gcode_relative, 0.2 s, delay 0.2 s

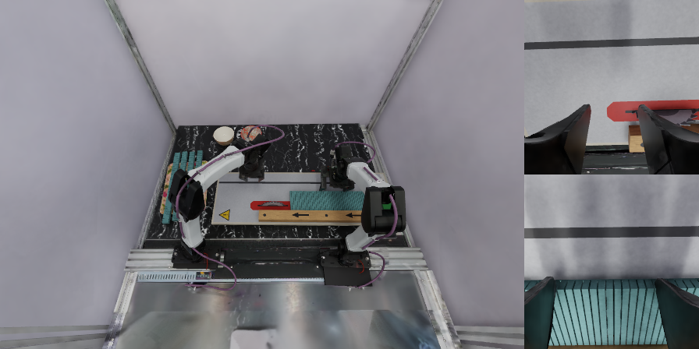R 301 -286 71, 32 0 -95, 1 -100 0, 99. L 301 80 148, 33 0 -94, 0 -100 0, 50. Camera -219 7 979, 54 3 -84, 3 -100 -2

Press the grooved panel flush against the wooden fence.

T1 G91 G1 X2.8 Y0.0 Z17.8 A0.0 B0.0 C0.0 S100.6
T2 G91 G1 X0.0 Y0.0 Z0.0 A0.0 B0.0 C0.0 S50.3
